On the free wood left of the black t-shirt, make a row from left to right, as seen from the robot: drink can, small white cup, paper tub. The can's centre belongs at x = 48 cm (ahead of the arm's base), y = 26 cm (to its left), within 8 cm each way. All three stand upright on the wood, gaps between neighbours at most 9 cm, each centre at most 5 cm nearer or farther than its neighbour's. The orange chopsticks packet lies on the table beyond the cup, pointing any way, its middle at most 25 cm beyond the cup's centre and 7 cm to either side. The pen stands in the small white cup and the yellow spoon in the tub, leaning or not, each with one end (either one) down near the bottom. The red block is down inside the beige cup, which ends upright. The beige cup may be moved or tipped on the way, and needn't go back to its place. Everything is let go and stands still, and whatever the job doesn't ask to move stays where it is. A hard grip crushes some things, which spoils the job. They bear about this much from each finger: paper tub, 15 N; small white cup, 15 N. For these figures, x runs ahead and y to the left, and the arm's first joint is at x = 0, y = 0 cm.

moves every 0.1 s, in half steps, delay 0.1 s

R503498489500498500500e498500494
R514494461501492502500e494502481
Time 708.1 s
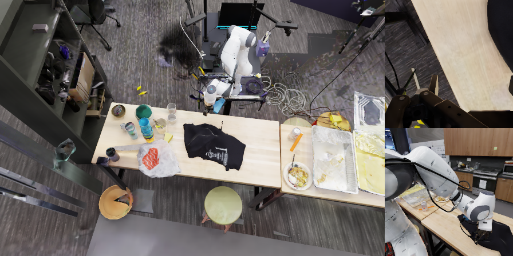C561 R528942530500600506449505414088e582810608

R533486413501482502500e490502459
R563478357501472504500e486506429
R601474309502462506500e490512399
R652476274504454505500e499518371
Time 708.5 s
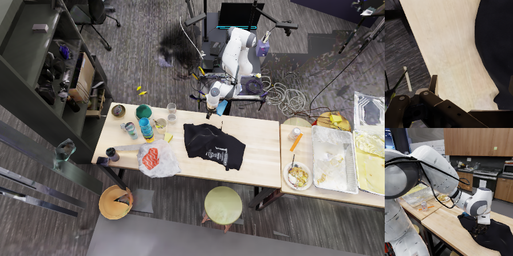C561 R534939518497600504459502409088e582811604

R622486330504468501500e501518394
R665490322506464498500e512526382
R719492313506458498500e530536373
R679490355504468499500e529530398
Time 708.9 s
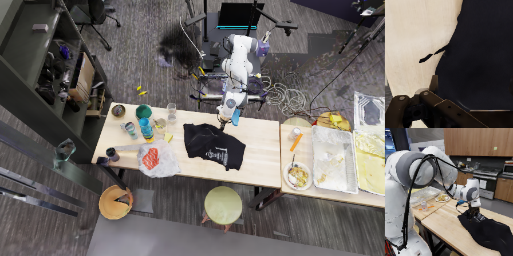C561 R557936490493600502480501402088e583813590

R750492347504460499500e555540388
R680496396504472499500e547532418
R749496396503464497500e570544409
R813500410503456497500e596556406
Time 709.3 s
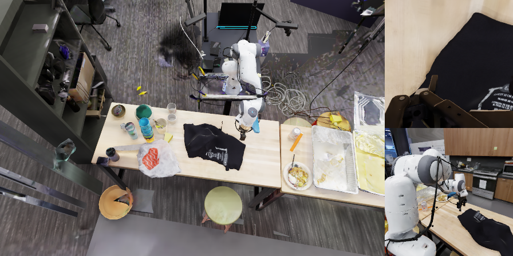C561 R592935470493600500502500400088e590817577

R750498435503466497500e579546427
R803504461505462496500e601558430
R829510495507458496500e615566438
R750506501505468496500e589554454
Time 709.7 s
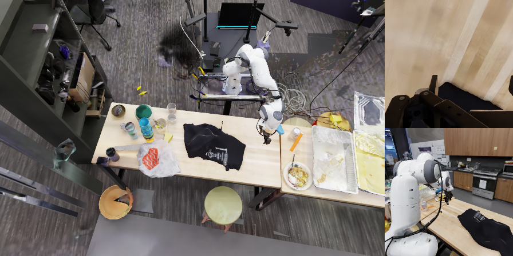C561 R636935463495600497524499403088e602823568

R772510528505468496500e600560463
R767510553507468494500e602562473
R766508572507468494500e603564483
R734508577507472496500e593558490
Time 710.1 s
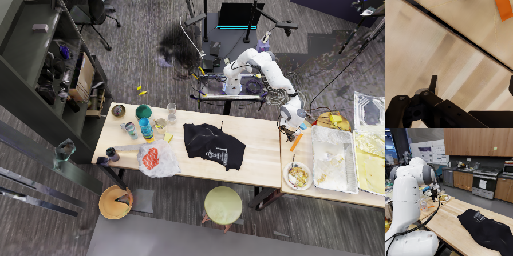C561 R679937469498600497544498410088e617830564

R664506557506482498500e569548493
R586502523506492498500e539532491
R529498498
R503494489
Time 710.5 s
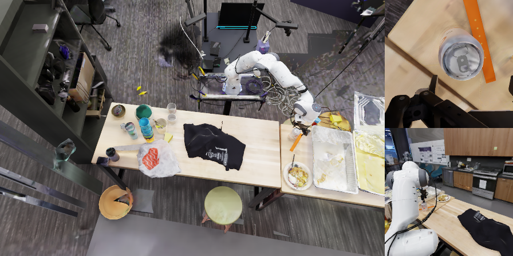C561 R705938479500600498554498416088e627836564

R498492492506502498500
R501492498
R503492503
R505494503
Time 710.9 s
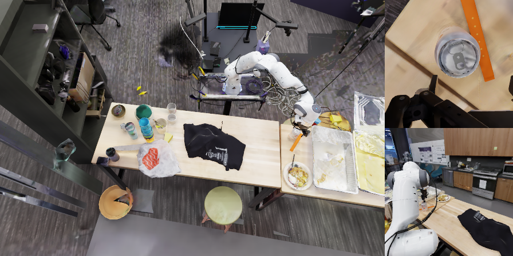C561 R704938478500600499553499415088e627837564

hold
hold
hold
hold
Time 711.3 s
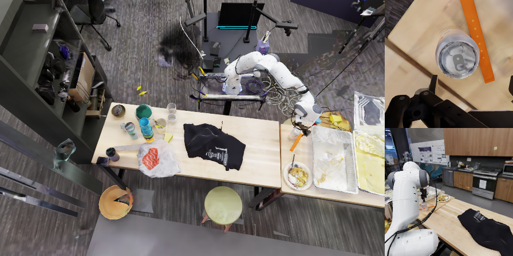C561 R705937478500600500553500415088e627837563

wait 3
R504512522
R507524540
R508526543
R508536535
